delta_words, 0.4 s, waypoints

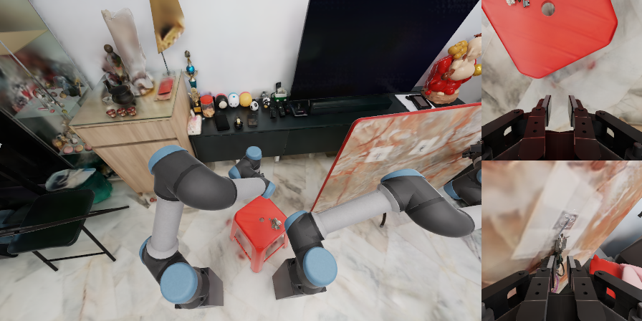R 1150 716 607, 64 26 72, 71 -56 -43, 14. L 46 983 590, 0 100 0, -99 0 -16, 22. Camera 1173, -2 79 62, 100 3 0

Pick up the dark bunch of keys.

R left 31 up 8 near 80 tipaway 1 tipleft 1 close 3 L right 35 down 40 near 46 tipaway 0 close 1
